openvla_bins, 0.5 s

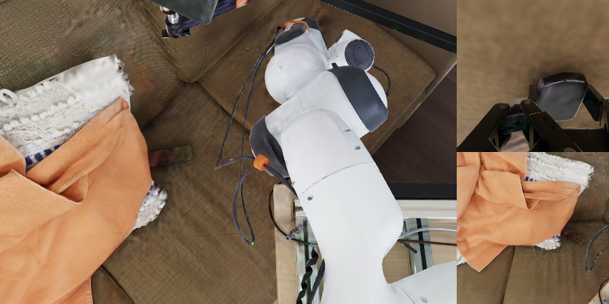R 249 -215 1430, -9 -3 100, -97 21 -8, 54. Camera 1424, 0 -36 -93

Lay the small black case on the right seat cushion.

128 130 132 128 128 128 41
